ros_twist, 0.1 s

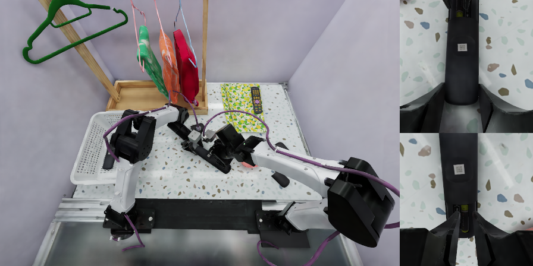R 246 -68 46, 24 37 -90, 82 -58 -2, 17. L 303 31 19, -51 -74 -44, -83 55 2, 46. Camera 29 26 703, 47 0 -88, 1 -100 0

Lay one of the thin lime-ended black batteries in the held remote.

right_twist: {linear: {x: -0.010, y: -0.010, z: 0.000}, angular: {x: -0.06, y: 0.04, z: -0.01}}
right_gripper: {position: 0.016}
left_twist: {linear: {x: 0.000, y: 0.000, z: 0.000}, angular: {x: 0.00, y: 0.00, z: 0.00}}
left_gripper: {position: 0.000}
